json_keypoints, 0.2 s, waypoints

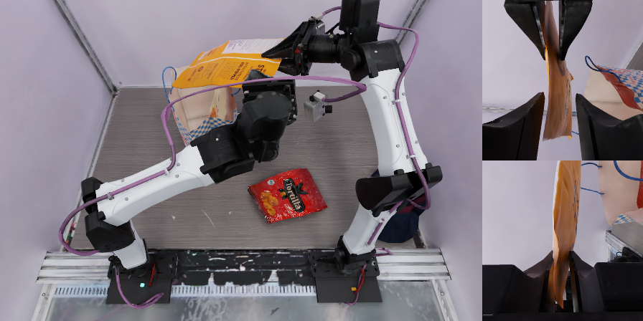R 381 -66 457, 38 89 -26, -8 -25 -97, 15. L 315 -39 451, 98 -18 -7, -11 -23 -97, 35. Camera -115 -6 855, 50 1 -87, -1 -100 -1
{"right": {"points": [335.5, -172.6, 488.0, 382.5, -61.6, 474.3, 379.8, -70.2, 440.3]}, "left": {"points": [197.2, -17.0, 459.2, 311.8, -45.5, 424.2, 318.0, -32.8, 477.4]}}

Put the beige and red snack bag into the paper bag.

{"right": {"points": [335.5, -172.6, 488.0, 382.3, -62.1, 472.4, 379.9, -69.8, 442.2]}, "left": {"points": [204.3, -21.5, 462.8, 318.8, -51.6, 432.2, 324.3, -40.0, 477.6]}}
